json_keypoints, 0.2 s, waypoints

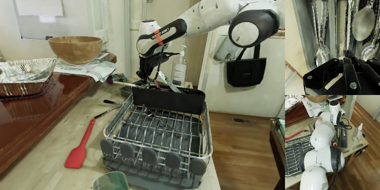R 770 -274 65, 9 -15 -98, 30 95 -12, 3. Camera 384 611 454, 37 -82 -45, -91 -42 3
{"arm": {"points": [759.1, -255.5, 183.1, 766.1, -284.7, 66.3, 773.0, -263.0, 63.6]}}

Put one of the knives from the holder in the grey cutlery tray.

{"arm": {"points": [757.4, -264.4, 180.6, 762.5, -293.7, 63.9, 768.6, -274.5, 61.2]}}
